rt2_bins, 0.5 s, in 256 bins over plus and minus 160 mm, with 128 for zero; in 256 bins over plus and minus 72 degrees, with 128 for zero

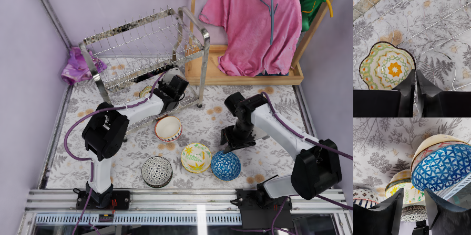R 174 -162 120, -10 6 -99, -96 -26 8, 34. L 431 90 104, 80 20 -57, 3 -95 -30, 3. Camera -181 12 965, 50 1 -87, 0 -100 -1

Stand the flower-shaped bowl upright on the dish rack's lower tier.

0 128 128 128 128 128 128 162 130 129 127 125 128 130 255
